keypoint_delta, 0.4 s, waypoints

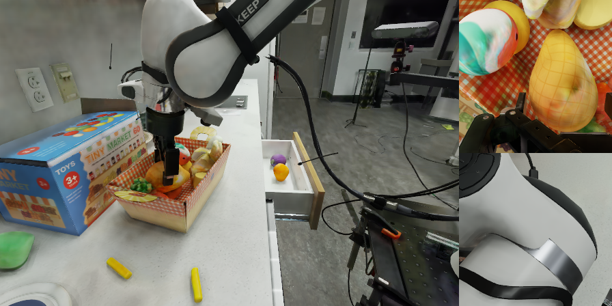R -160 280 449, -19 98 7, 44 15 -89, 84. Camera 546, -1 46 89, 100 2 0

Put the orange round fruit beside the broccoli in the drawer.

R497515501501499497496499505
